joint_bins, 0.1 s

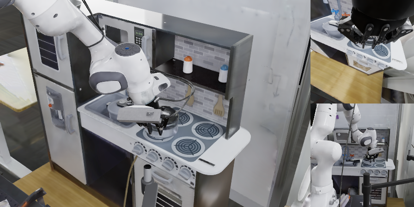R joints -16 26 -11 -123 31 163 -74, 565 -296 77, 31 -4 -95, 33 -93 15, 32. Camera -218 -887 778, 68 52 -52, 60 -80 0

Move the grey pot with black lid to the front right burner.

128 131 125 132 128 127 134 0
